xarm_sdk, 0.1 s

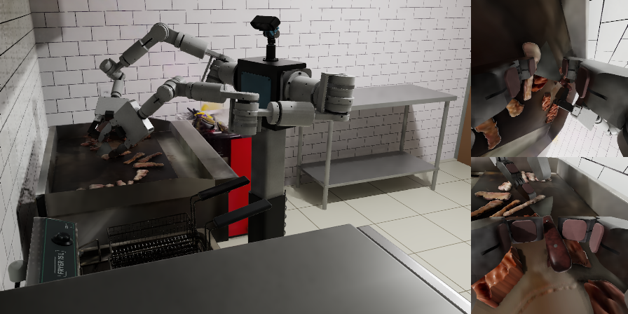R 649 -421 419, 50 68 -54, 83 -55 6, 0. L 677 -300 439, 31 -72 -63, 25 -57 78, 71. Base. Camera 1292 1548 1069, -54 -77 -34, -82 58 0
right.set_servo_cartesian([648.6, -420.5, 419.3, 173.1, -57.3, 62.1])
right.set_gripper_position(0)
left.set_servo_cartesian([677.0, -300.3, 439.1, 128.8, 0.2, 23.3])
left.set_gripper_position(590)
base.move(0.0, 0.0, 0.0)

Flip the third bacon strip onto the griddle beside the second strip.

right.set_servo_cartesian([648.7, -420.4, 419.3, 173.1, -57.3, 62.2])
left.set_servo_cartesian([675.4, -302.8, 439.2, 128.8, 0.3, 23.2])
left.set_gripper_position(589)
